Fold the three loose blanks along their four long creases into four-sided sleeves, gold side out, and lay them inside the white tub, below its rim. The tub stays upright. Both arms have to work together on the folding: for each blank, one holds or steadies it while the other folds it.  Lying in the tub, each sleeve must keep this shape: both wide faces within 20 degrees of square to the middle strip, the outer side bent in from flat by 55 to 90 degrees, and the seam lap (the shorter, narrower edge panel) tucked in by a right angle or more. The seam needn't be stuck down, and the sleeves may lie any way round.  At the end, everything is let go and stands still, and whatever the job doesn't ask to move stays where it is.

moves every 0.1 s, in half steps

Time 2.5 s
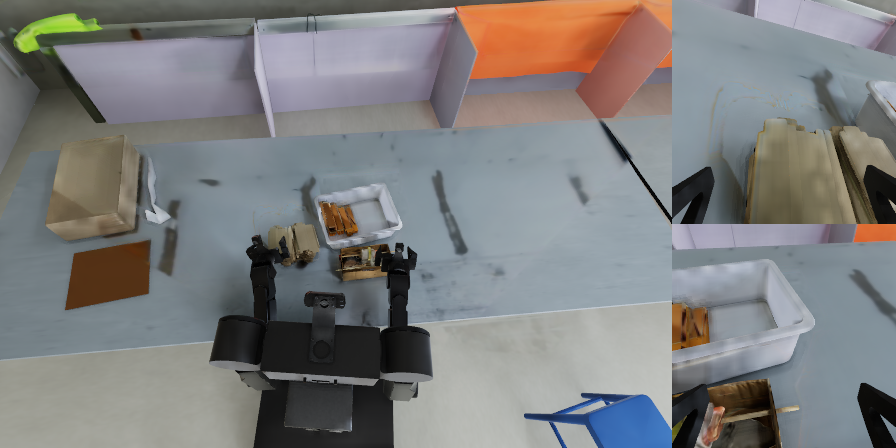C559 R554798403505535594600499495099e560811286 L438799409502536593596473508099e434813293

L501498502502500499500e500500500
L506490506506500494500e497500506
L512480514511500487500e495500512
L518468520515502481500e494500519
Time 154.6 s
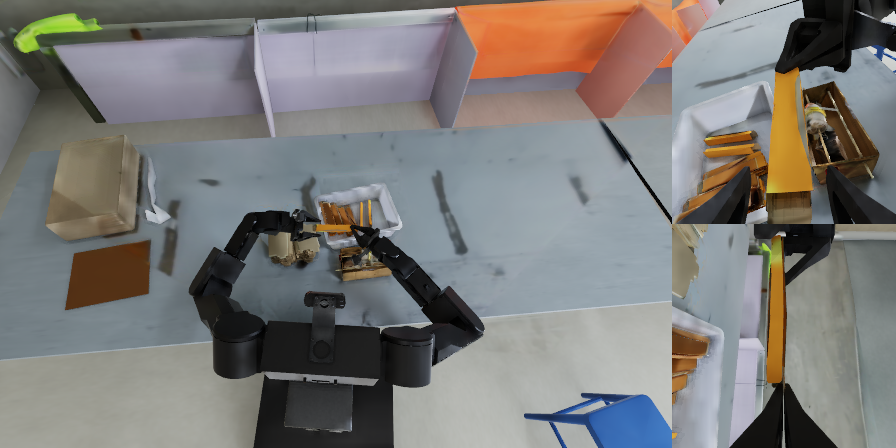C559 R512774410425501566499400501001e604777325 L485776409594533507500522402050e391772352

hold
L486502499494500501500
L476500497489500501500
L476502502492498502500
L479502507494498501500
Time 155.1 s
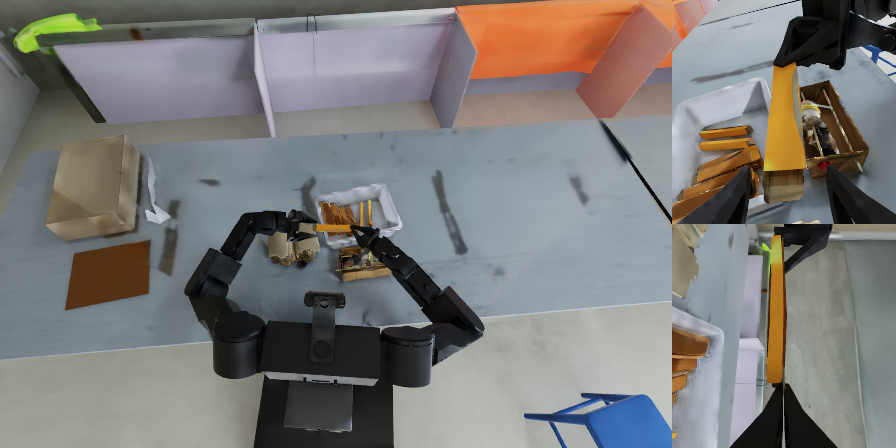C559 R512774410425501566499400501001e604777325 L482776408594534506500517401050e389771352

L482496505493500499500
L479498507494500501500
L480498509496500502500
L485496506485502501500
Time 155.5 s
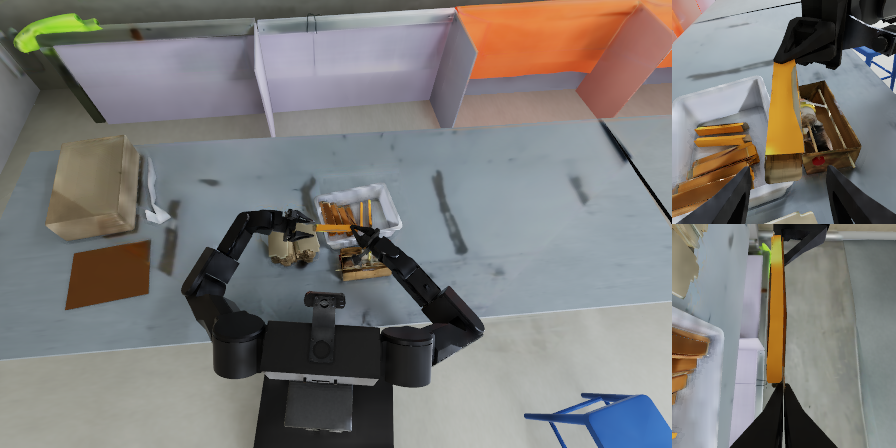C559 R512774410425501566499400501001e604777325 L479776408595532502499510401050e387768352

L487494505471502502500
L482500510472502506500
L482502510472504506500
L489504508482502505500
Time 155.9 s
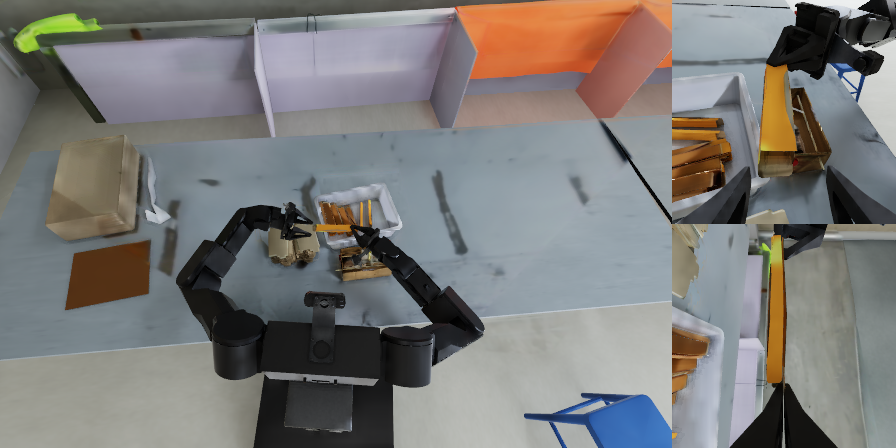C559 R512774410425501566499400501001e604777325 L478774407594533492495490401050e385761356

L492506511496498505500
L494502506
L496502505
L497502504
L497502504
L497502504
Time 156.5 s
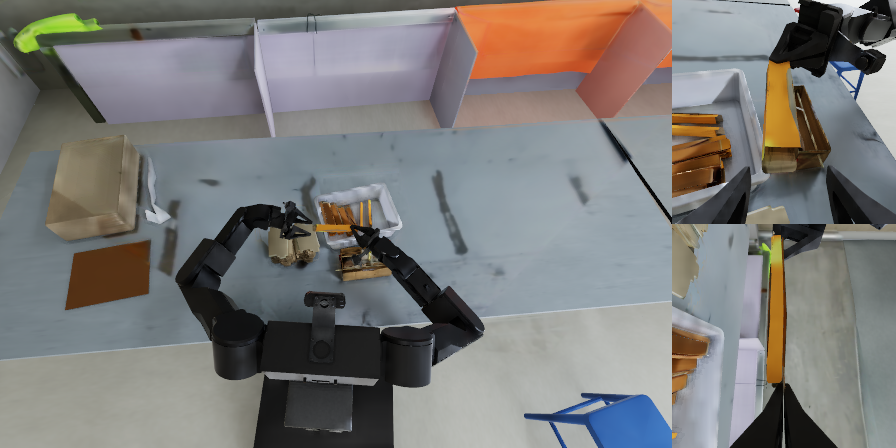C559 R512774410425501566499400501001e604777325 L477775408594533492495489401050e385760356

L497500504
hold
hold
hold
hold
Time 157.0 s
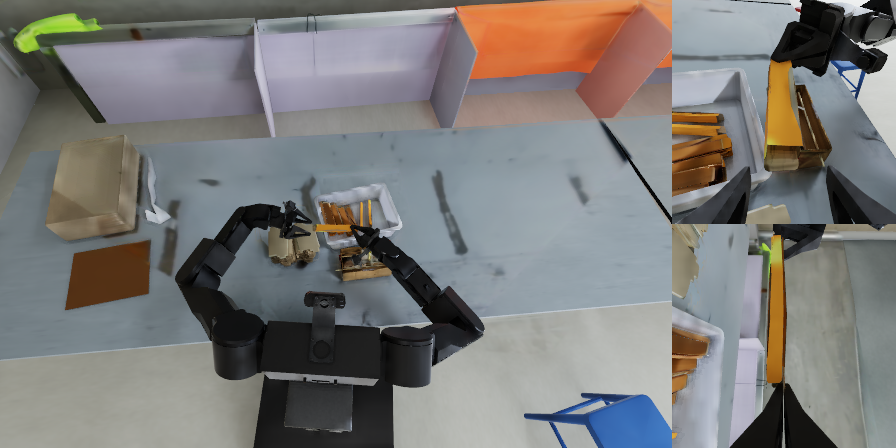C559 R512774410425501566499400501001e604777325 L477775408594534492496489401050e385760356

hold
L501498497513498500494
L501498493525498500494
L506482481528500494488
L509496475529500495492
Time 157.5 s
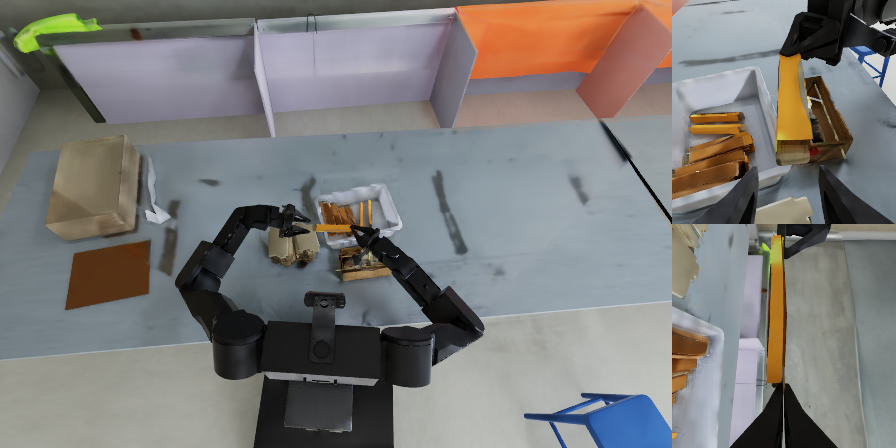C559 R512774410425501566499400501001e604777325 L476775409593537502499507400037e384763353

L512494471528502494487
L514492472528502494492
L519488472530502493487
L522488470529504491492
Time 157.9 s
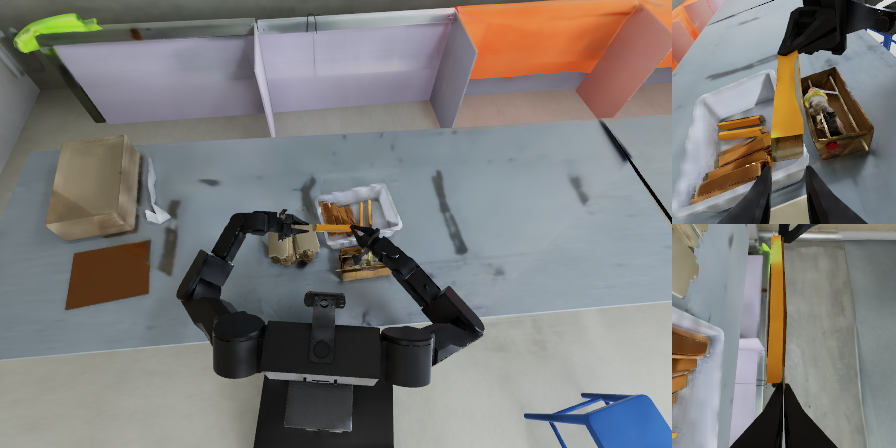C559 R512774410425501566499400501001e604777325 L475775408592536512502529404020e384769348

L521492472517506493500
L518492479503504494500
L515494485499504494500
L512496484499504494500
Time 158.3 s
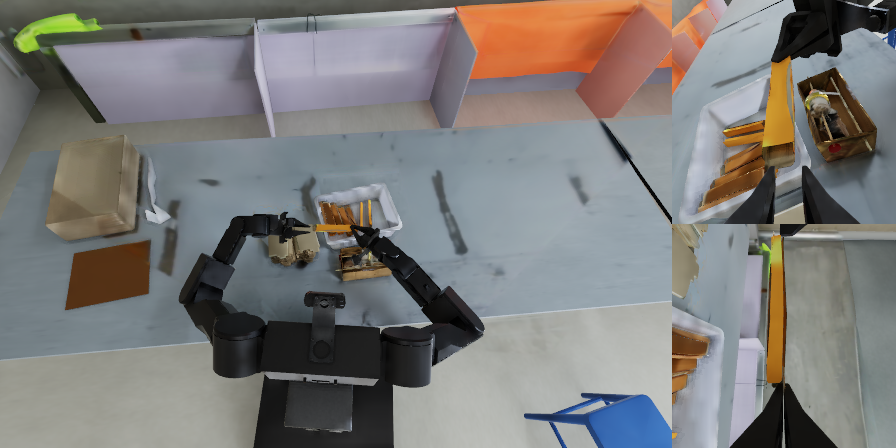C559 R512774410425501566499400501001e604777325 L476774406593535513501534406017e385772346

L511498487
L513500486
L512500489
L508498493
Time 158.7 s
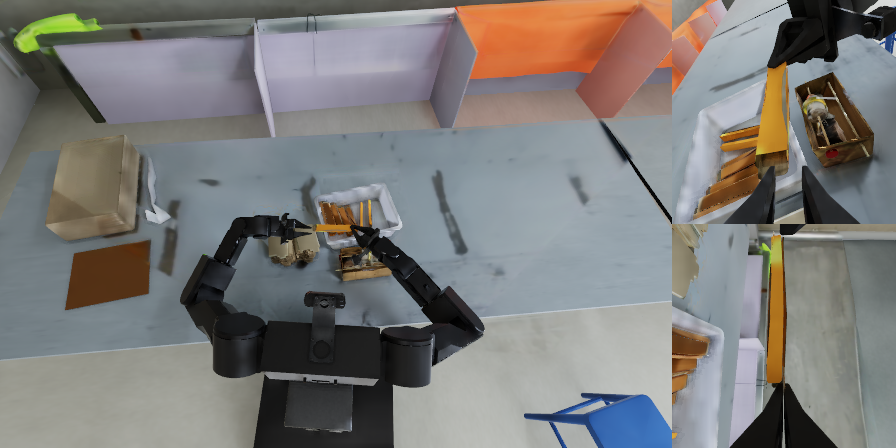C559 R512774410425501566499400501001e604777325 L477774405594533512500533406017e385773346

L501498497
hold
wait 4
L504502500
L512502500
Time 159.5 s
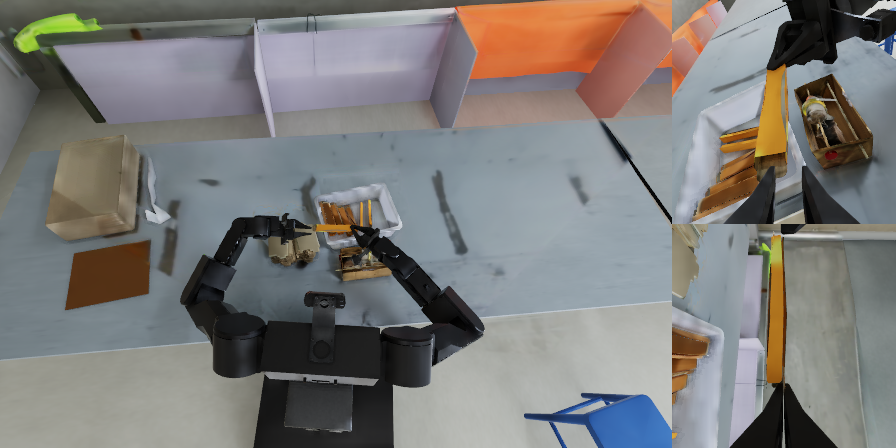C559 R512774410425501566499400501001e604777325 L477774405594533512500533406017e385773346

L515502499
L517502498
L515502499
L513502500
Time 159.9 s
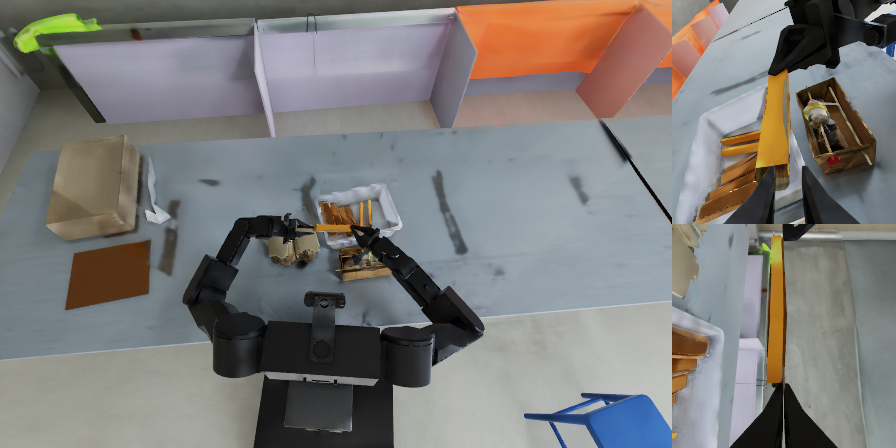C559 R512774410425501566499400501001e604777325 L480773405594532512501533406017e387774346

L512502498
L510504497
L508504498
L506504499
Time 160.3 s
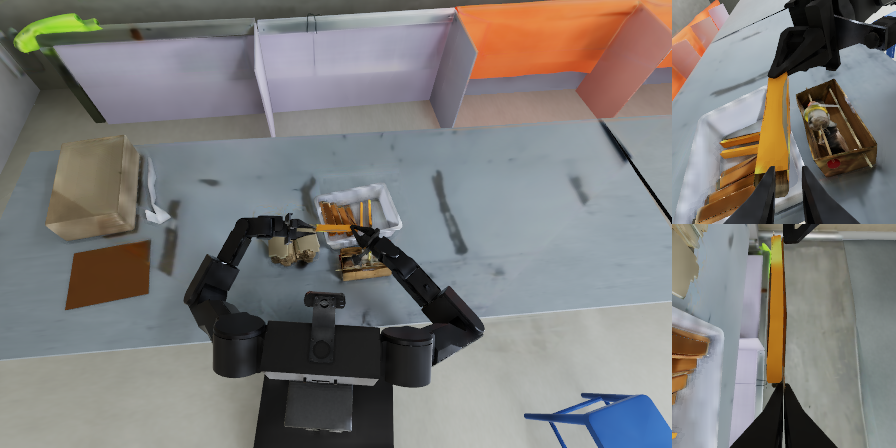C559 R512774410425501566499400501001e604777325 L481773405594531512501533406017e387775346

L506504499
L504504500
L504504498
hold
hold
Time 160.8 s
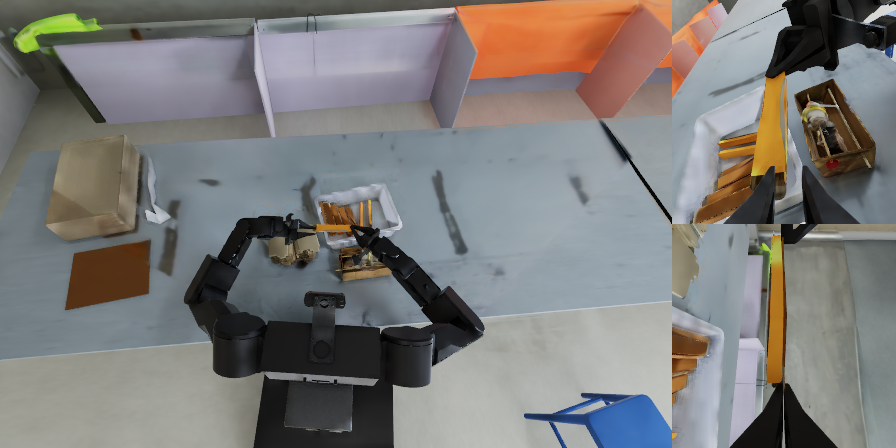C559 R512774410425501566499400501001e604777325 L481774404594532512501533406017e388775347

hold
L504500503
L506502503
L505502502501500502495
L501502502500500500495
hold
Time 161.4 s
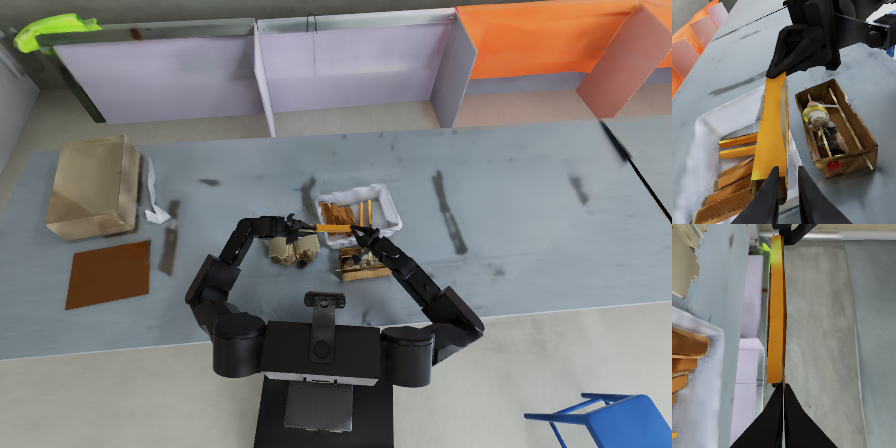C559 R512774410425501566499400501001e604777325 L482774405594532512501533406012e388775347

hold
hold
hold
L499502503501500502495
L499502503500500500495
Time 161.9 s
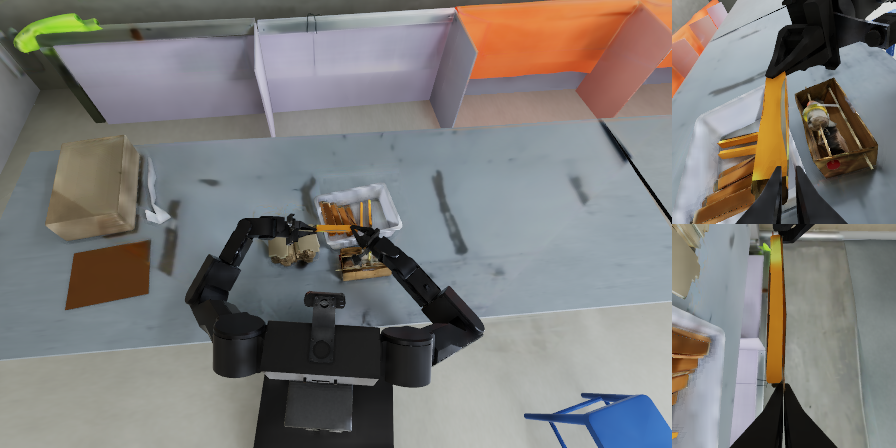C559 R512774410425502566499400501001e604777325 L482774405594532512501534406007e388775347

hold
hold
hold
hold
L499500503498498501496
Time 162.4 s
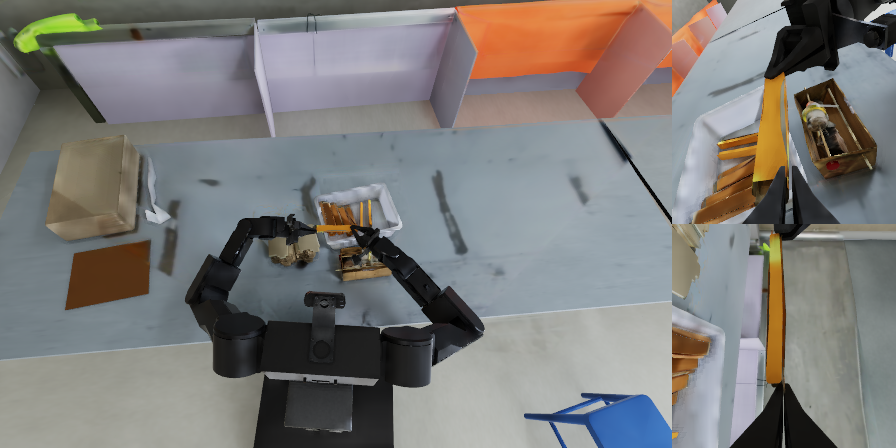C559 R512774410425502566499400501001e604777325 L482774405594532512500534406002e388775347

hold
hold
hold
hold
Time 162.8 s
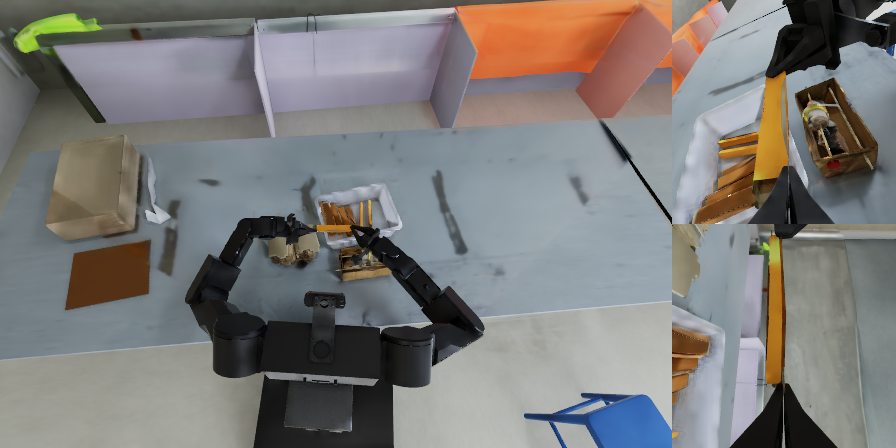C559 R512774410425502566499400501001e604777325 L482774405594532512501533406000e388775347

hold
hold
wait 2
L499498498503500501514
L499498498502500499510
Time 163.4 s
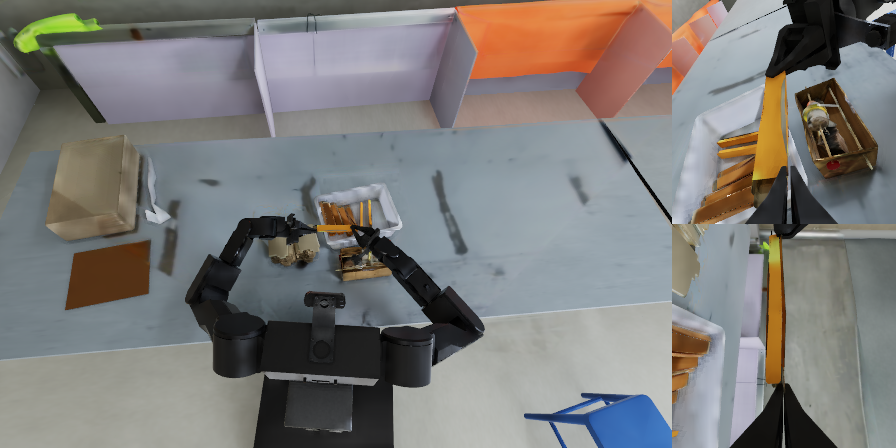C559 R513774410425502566499400501001e605777325 L482774405594532512501533406007e388775347

L498500501500500500508
hold
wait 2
L497498499500500500507
L496498500500500500507
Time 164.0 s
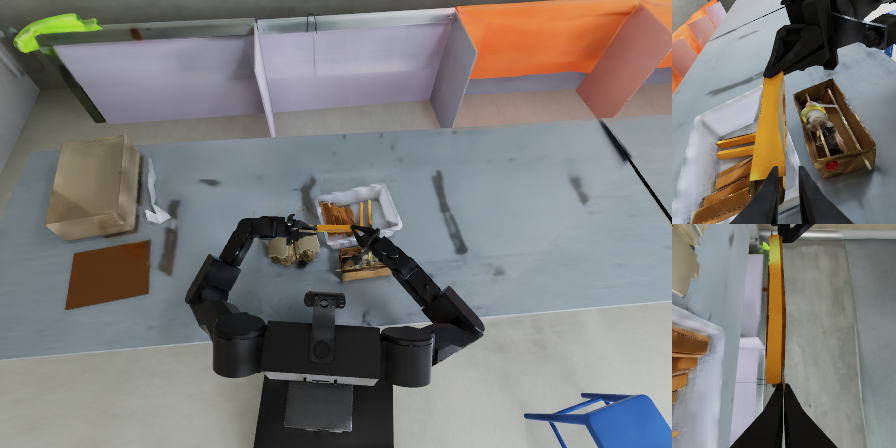C559 R513774410425501566499400501001e605777325 L482774404594532511500533406015e388775347

L489498501500500500505
L483496502
L479496503
L477496504
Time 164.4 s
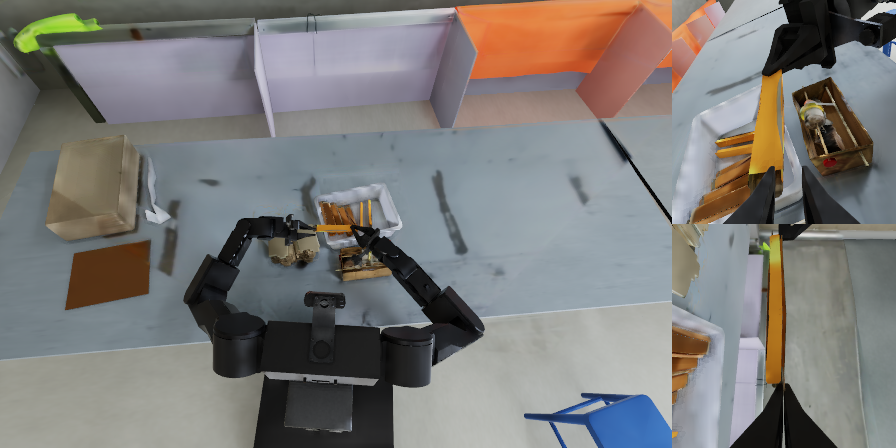C559 R513774410425501566499400501001e605777325 L481774404594533511500533406017e387774346

L479496503
L480496504
L482494505
L488496507
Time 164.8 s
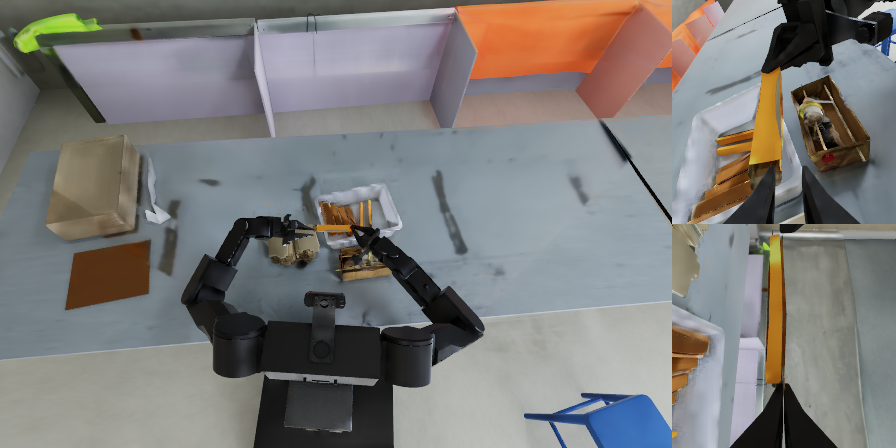C559 R513774410425501566499400501001e605777325 L479774404594533511499533406017e386774346

L491496505
L491498505
L491498505
L491498505
L491498505
L495500503
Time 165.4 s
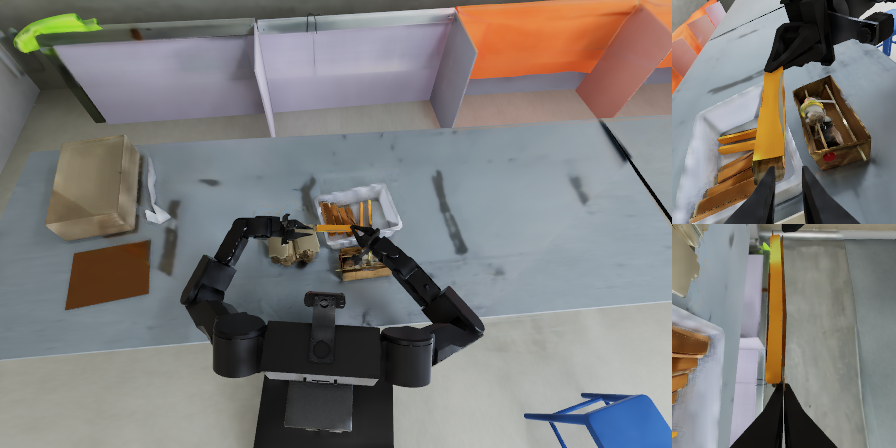C559 R513774410425501566499400501001e605777325 L478774404594533511500533406017e385773346

hold
hold
hold
L499502507491500500515
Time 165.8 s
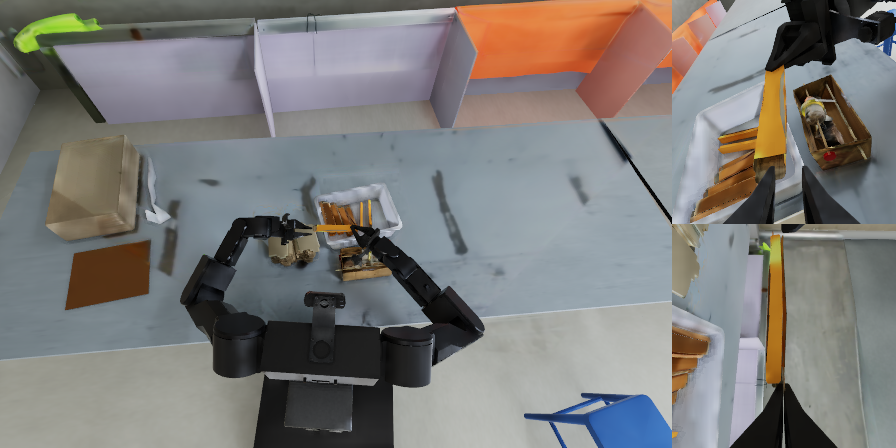C559 R513774410425501566499400501001e605777325 L478773404594532511500532405020e385773346

L500506512481502499515
L497512520478502501522
L497516520476502502515
L497518520474502503522
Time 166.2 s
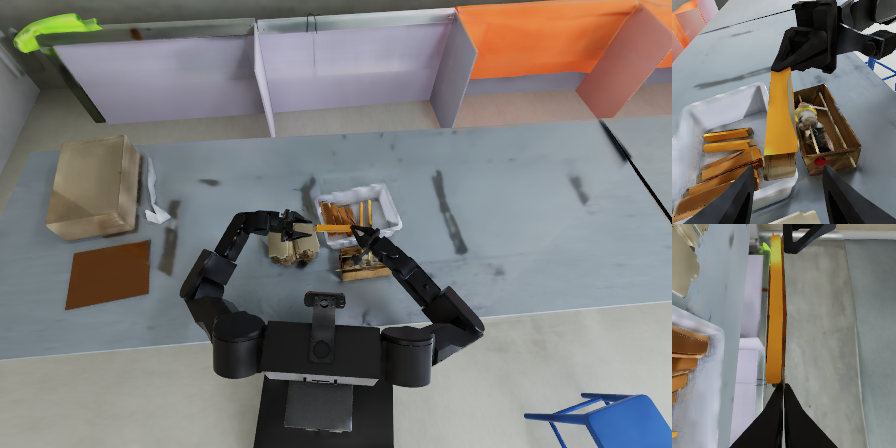C559 R513774410425501566499400501001e605777325 L478774407595531504499516401048e386769350

L497516520474502503515
L508516514484500504508
L519514506493500504500
L520508496
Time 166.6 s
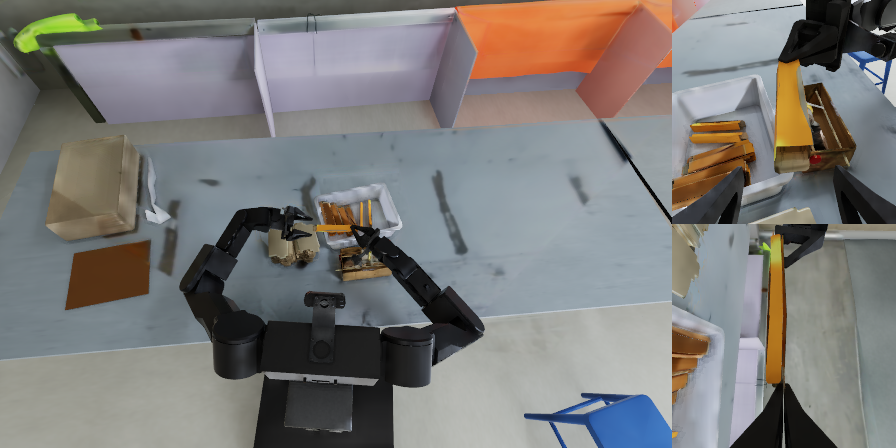C559 R513774410425501566499400501001e605777325 L478776409594533501499507400059e386766353

L527504495497502499500
L532502496496502500500
L536502492497504499500
L527500492
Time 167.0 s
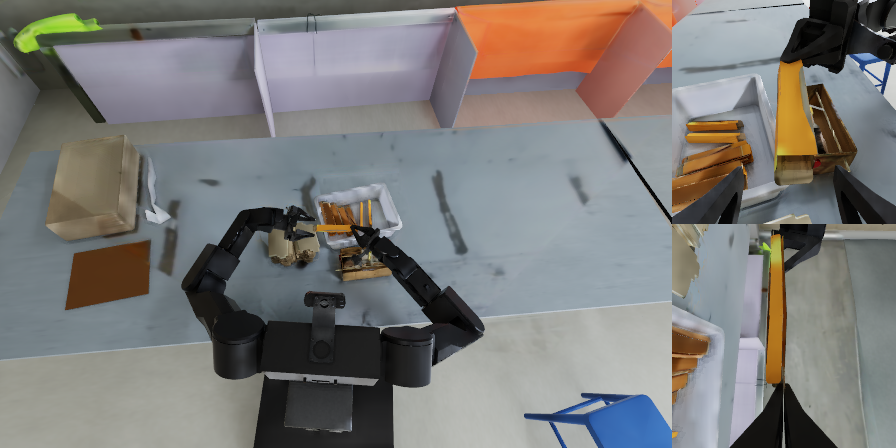C559 R513774410425501566499400501001e605777325 L480776410594533501500504400059e388766354

L526498493499504498500
L528500494
L532500492497506499500
L532500492497506499500
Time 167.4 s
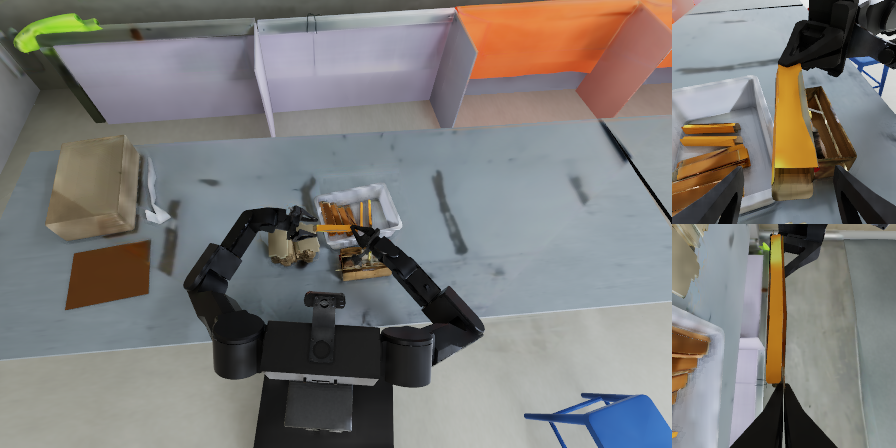C559 R513774410425501566499400501001e605777325 L483777409594533500499503400059e389767355

L523500496
L516500496
L513500495
L515500494
L515500494
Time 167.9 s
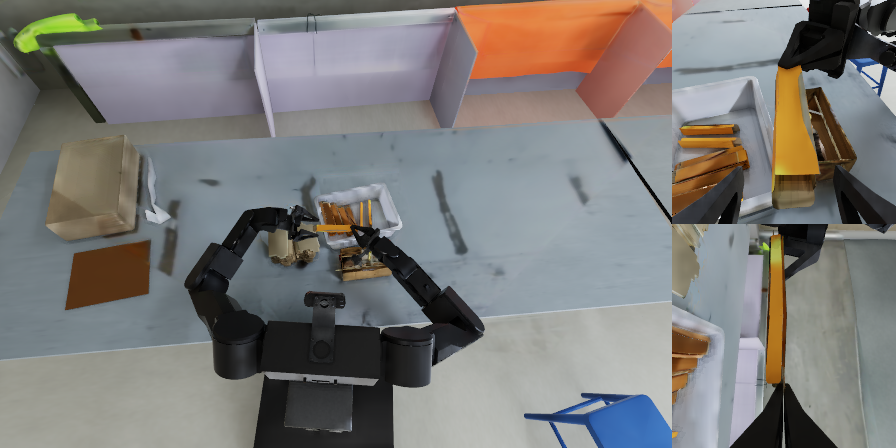C559 R512774410425501566499400501001e605777325 L483777409594533500499502400059e390767355

L515498494
L511498496
L508496498
L504498498
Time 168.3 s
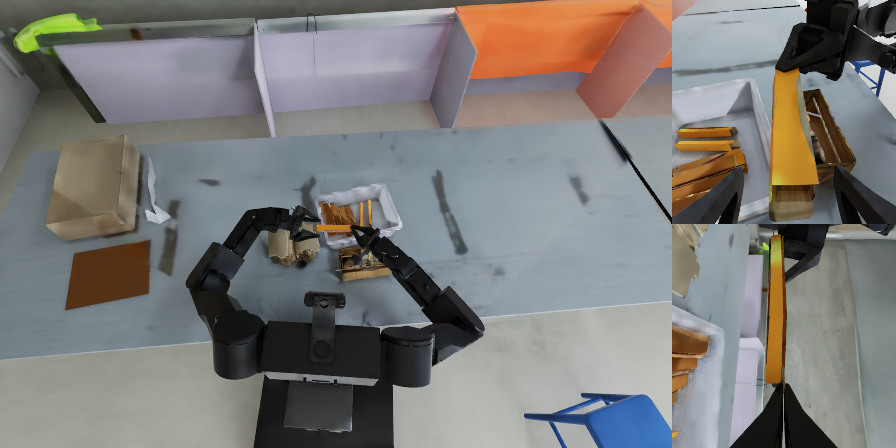C559 R512774410425501566499400501001e605777325 L485777409595533499498502400059e390767356

hold
hold
L501500497500500500487
L502500495500500500487
L502500495500500500482
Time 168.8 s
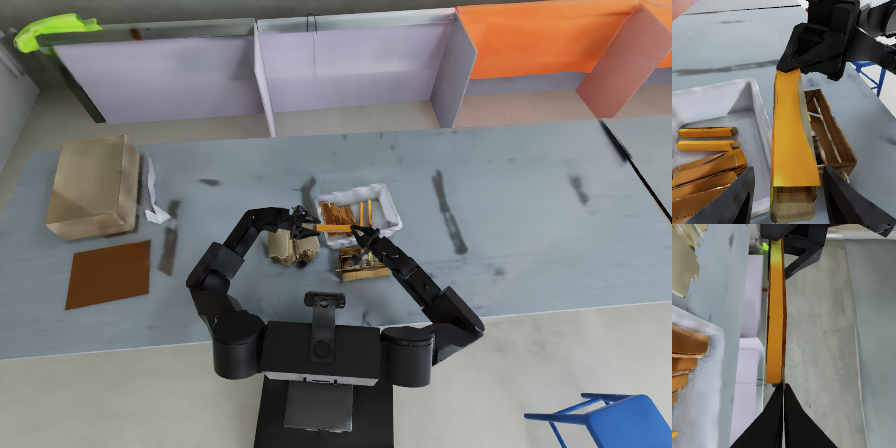C559 R512774410425501566499400501001e605777325 L485777409594533499498502400043e390767356

L501502493500500500490
L499502494500500500495
L497504495
L498504496
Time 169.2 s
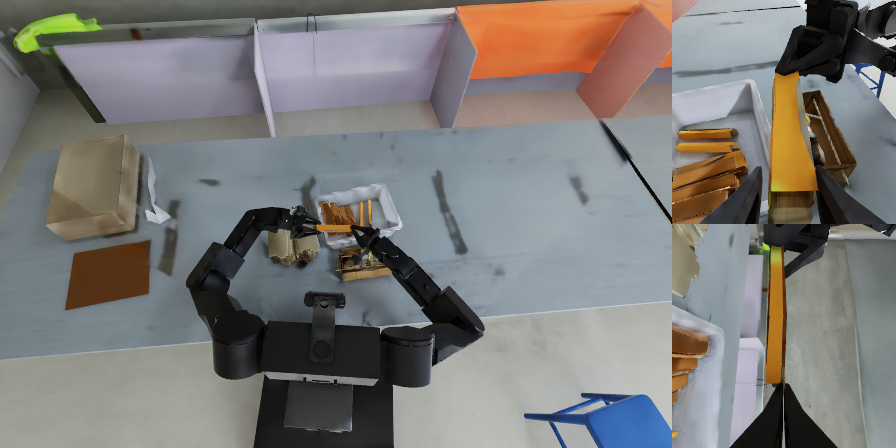C559 R512774410425501566499400501001e605777325 L485776409595533499498503400035e390767356

L496504497
L496504497500500500493
L496504497500500500493
L497506499
L499506498
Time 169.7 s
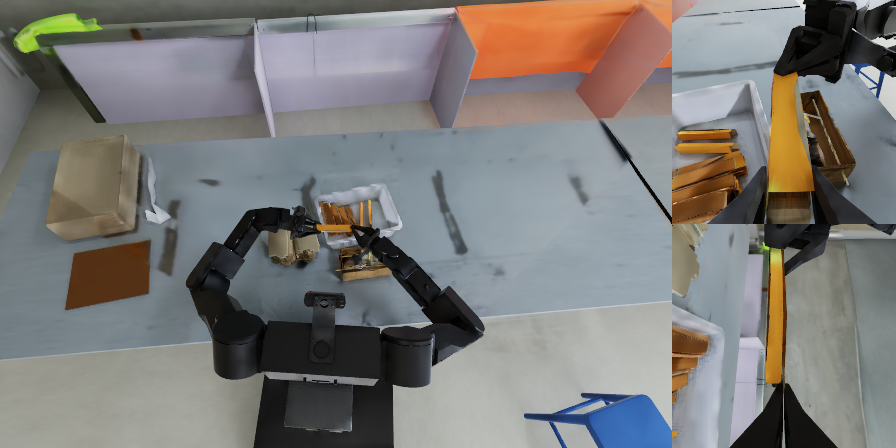C559 R513774410425501566499400501001e605777325 L485776409595533499498503400028e390767356

L499504498
L499504498
L499504498500500500494
L499502498500500500494
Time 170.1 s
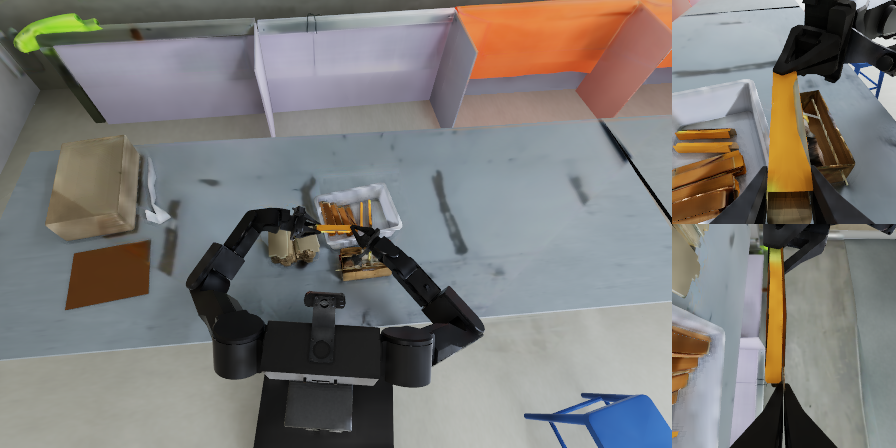C559 R513774410425502566498400501000e605777325 L485776408595532499498502400027e390767356

hold
hold
hold
L498500501500500500506
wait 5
L498500501500500500514
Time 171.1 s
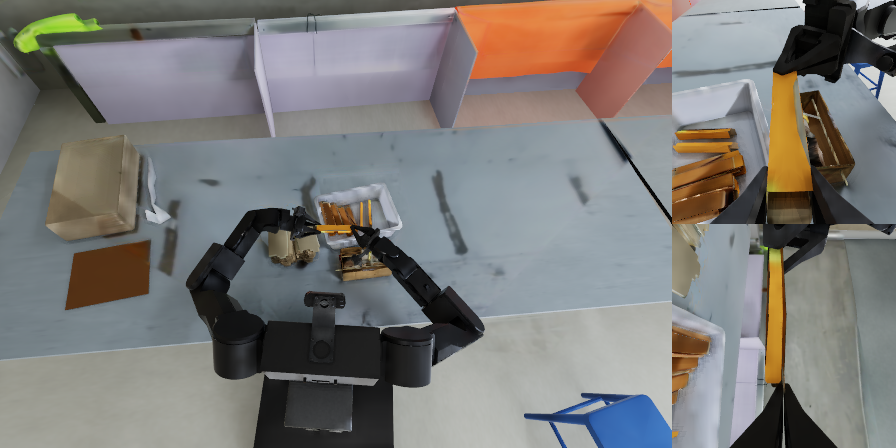C559 R513774410425502566499400501000e605777325 L485777408595532499498502400028e390767356

L498500501500500500510
L499500503500500500506
hold
hold
hold
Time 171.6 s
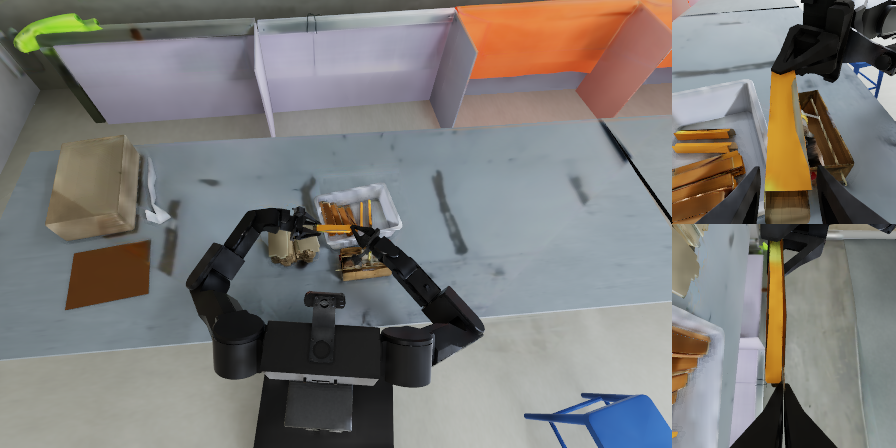C559 R513774410425501566499400501000e605777325 L485777408595532498498502400037e390767356

L501500502500498500513
L499500503500498500513
L499500498500500500508
hold
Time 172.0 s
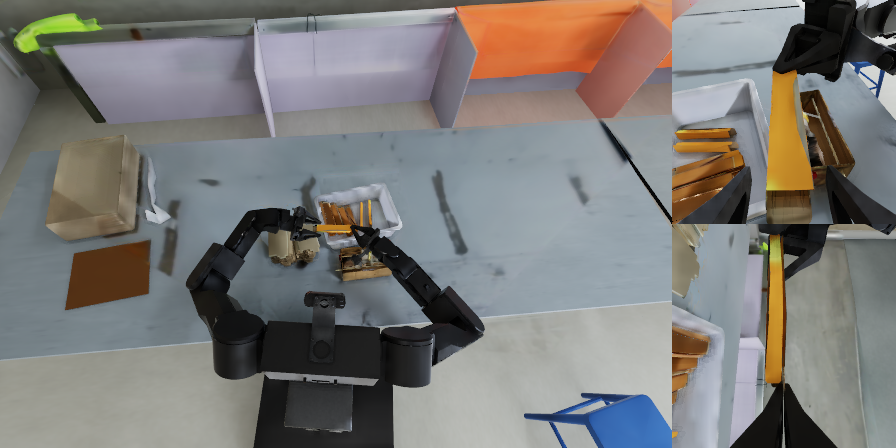C559 R513774410425501566499400501000e605777325 L485777408595533499498502400049e390767356

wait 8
L491498500
L480498504504500500500
L472498506
L471498509505498502500
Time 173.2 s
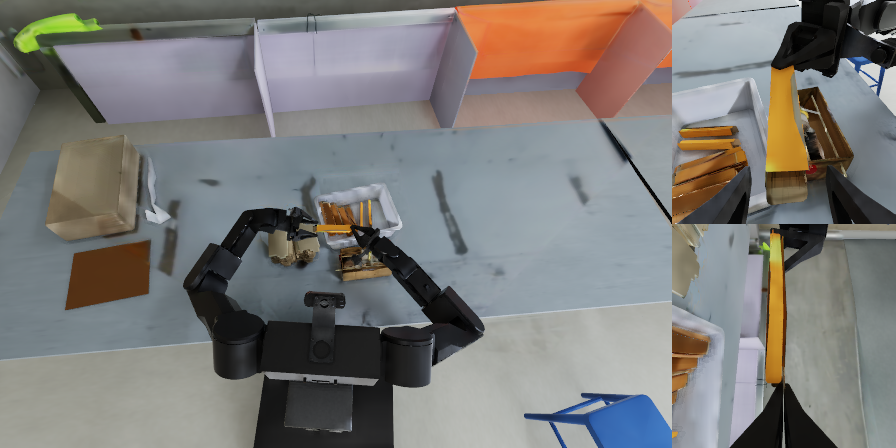C559 R513774410425501566499400501001e605777325 L482776408595532499497505400049e388767354

L470496507509498500500
L469496510513496500500
L473494505511498499500
L487492498513498500488
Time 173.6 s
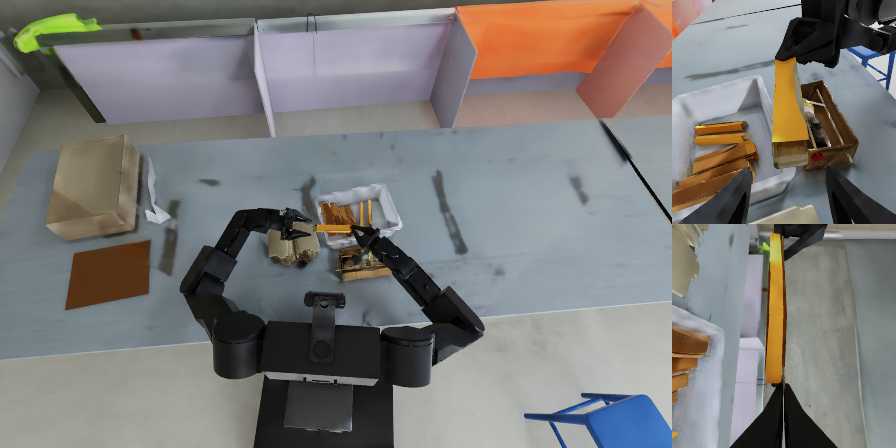C559 R513774410425501566499400501001e605777325 L477776409594533503499513401047e386768352

L501494493518498499488
L508490482519500497484
L511490483518502499491
L514486483520502498486
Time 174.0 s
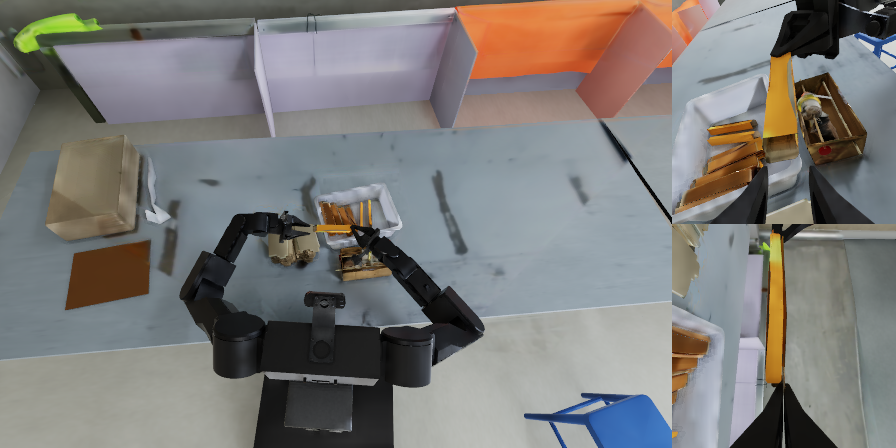C559 R513774410425501566499400501001e605777325 L476776407594534508500525403025e385771348

L515486485519502497492
L516490487511502494500
L517492493504502495500
L514492497
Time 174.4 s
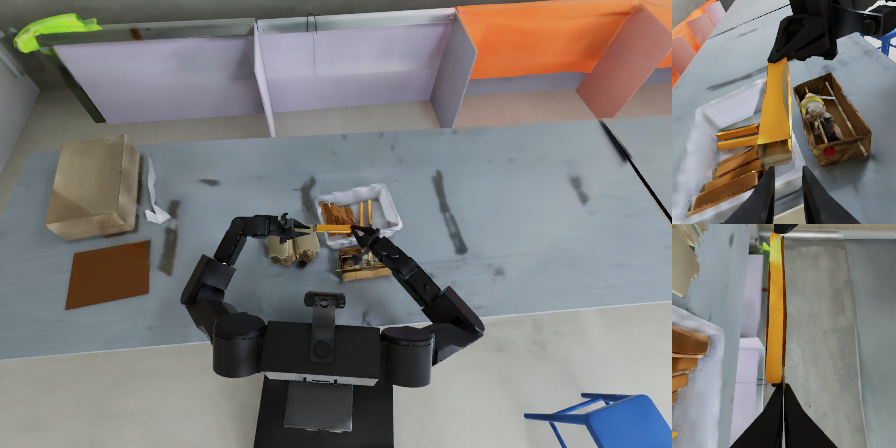C559 R513774410425501566499400501001e605777325 L476776406594532510500530405018e386773346

L512494498
L511494496
L512494498
L510496497
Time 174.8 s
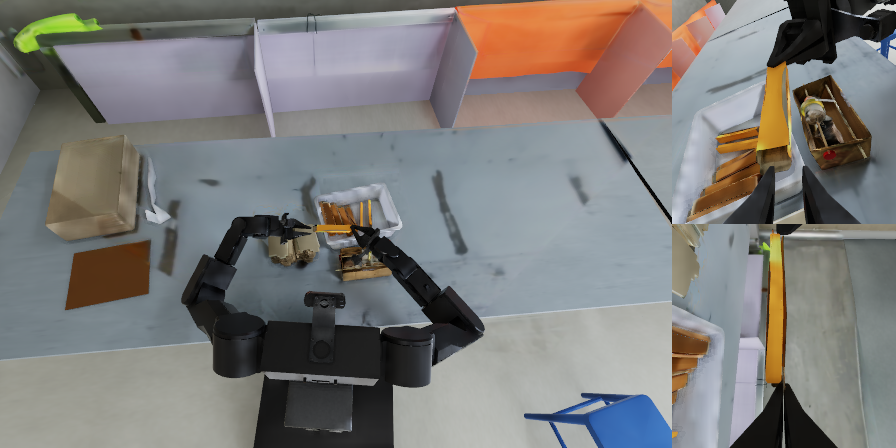C559 R513774410425501566499400501001e605777325 L477775405595531510500531405018e386774346

L506498499
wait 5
L504500500
L512500500
L511500499
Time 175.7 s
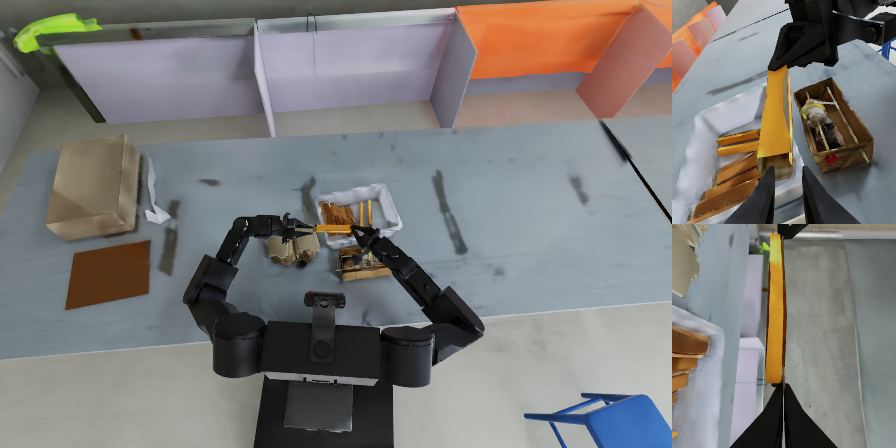C559 R513774410425501566499400501001e605777325 L479775406595530510500531405018e387774346

L511502496
L511502499
L512502498
L514502497
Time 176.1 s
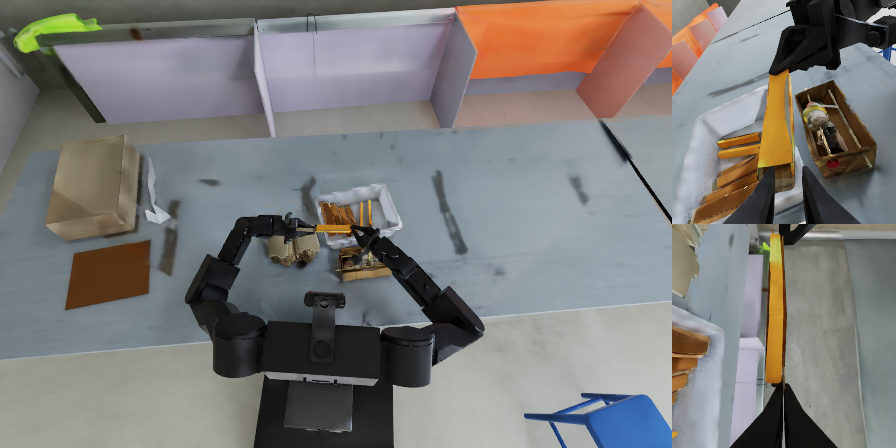C559 R513774410425501566499400501001e605777325 L480774406595530511501531405018e388775347

L510502497
L505504497
L503504496
L501502497
L501502497
L501504497
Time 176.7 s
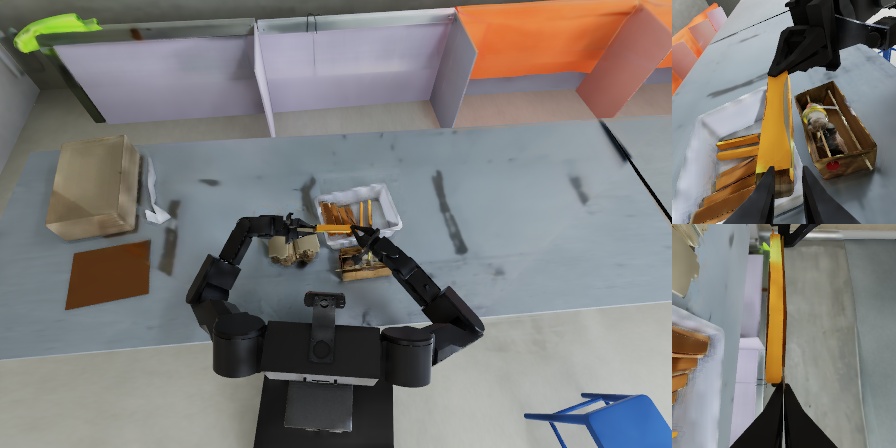C559 R513774410425501566499400501001e605777325 L481774406595530510500531405018e389775347

hold
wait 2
L500500496
L500498491
L500498487
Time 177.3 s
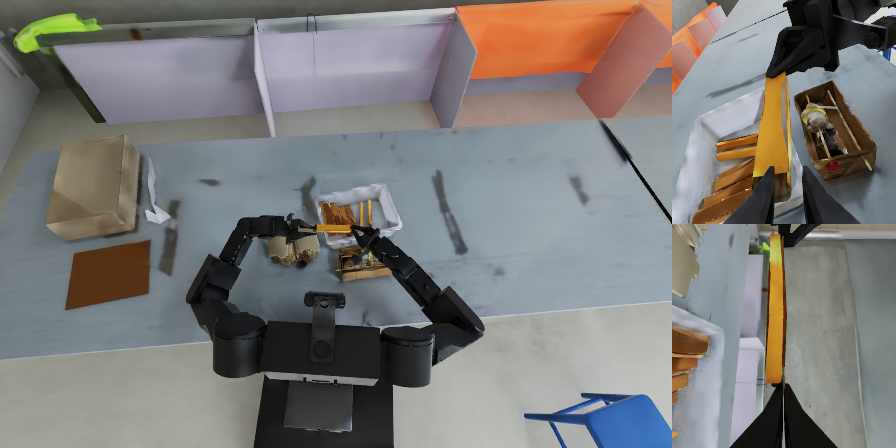C559 R513774410425501566499400501001e605777325 L482774405595531510500532405018e389775347

L497502486
L493504488
L493504488
L494504489
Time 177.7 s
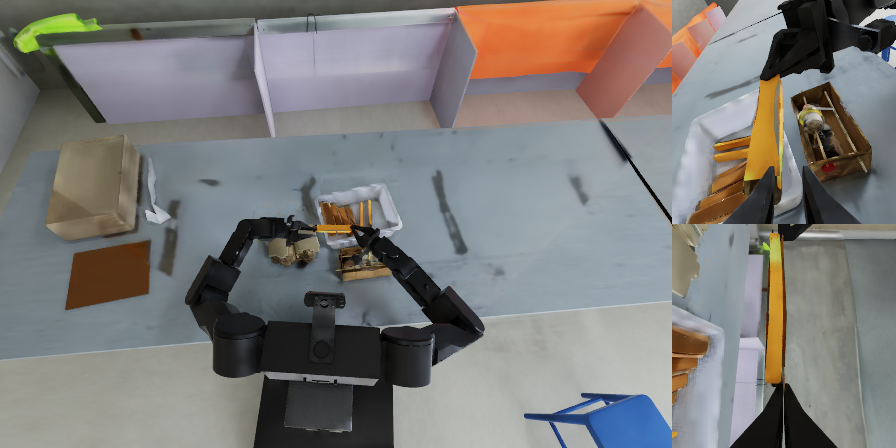C559 R513774410425501566499400501000e605777325 L482774403595531510500532405018e388776346

L493502492
L494502494
L493502495
L494502497
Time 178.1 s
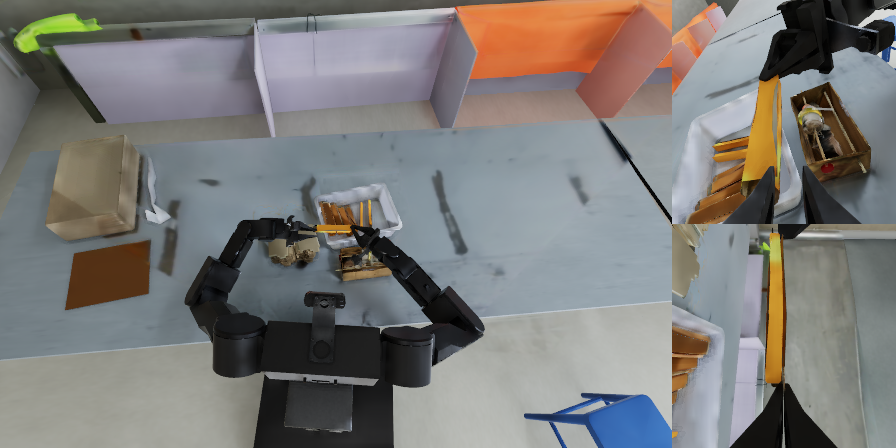C559 R513774410425501566499400501000e605777325 L482774403595530511500532405018e388776346

L494502497
L495500498
L496500500
hold
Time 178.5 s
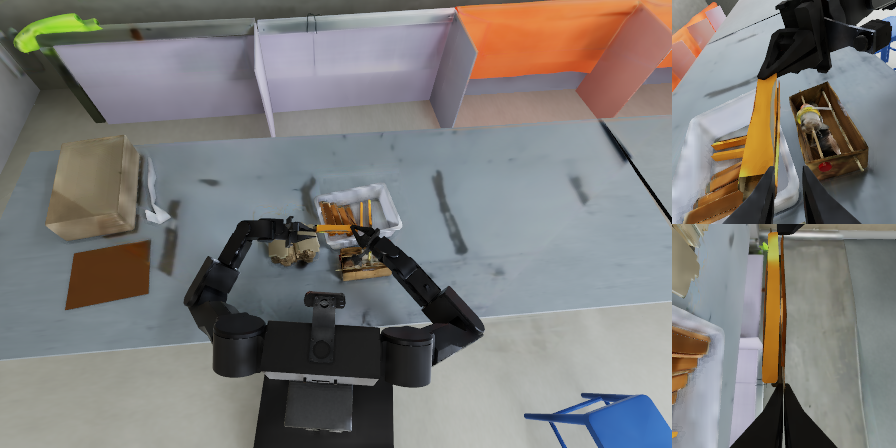C559 R513774410425501566499400501000e605777325 L481775402595530510500531405018e387776345

hold
hold
L498500505503500501500
L498498508505500502500
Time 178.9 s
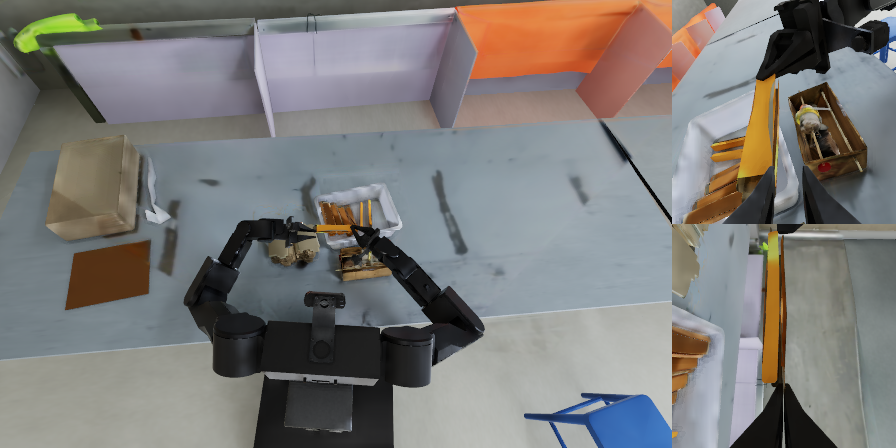C559 R513774410425501566499400501001e605777325 L481775402595531510499532405018e387776345

L500500512508500502500
L500498512511500499500
L502496512511498499500
L506498511508498498500
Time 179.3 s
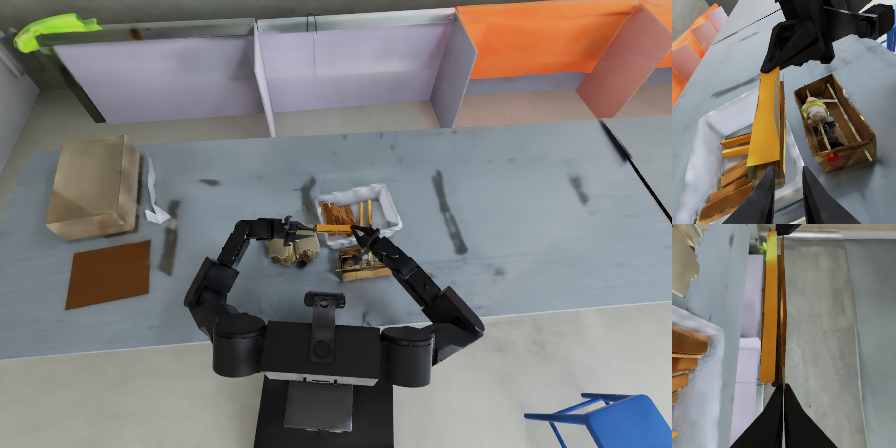C559 R513774410425501566499400501001e605777325 L480775404594531513500538408018e387776345

L511500503
L512496500
L510496501
L510496501
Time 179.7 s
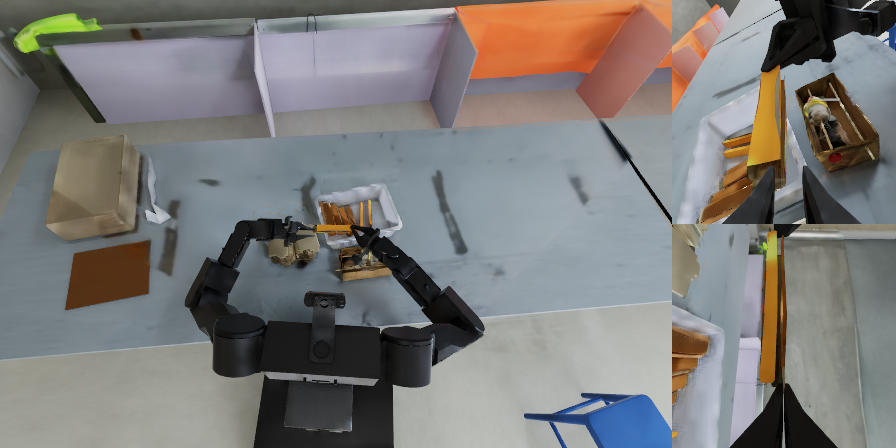C559 R513774410425501566499400501001e605777325 L480776404594531513500539408018e388777345

L510496501
L507498501
hold
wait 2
L487498500
